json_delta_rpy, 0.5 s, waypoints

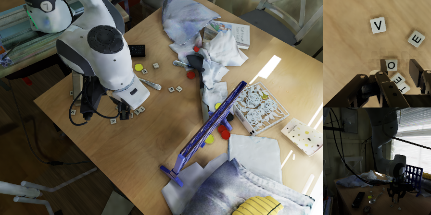R 519 34 28, -3 2 -100, -86 51 4, 37. Camera 844 -68 676, -37 28 -89, 58 81 2

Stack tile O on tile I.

{"arm": {"position": {"x": 5.4, "y": 0.8, "z": -14.0}, "rotation": {"roll": -0.8, "pitch": -1.8, "yaw": -0.4}, "grip": 0.41}}
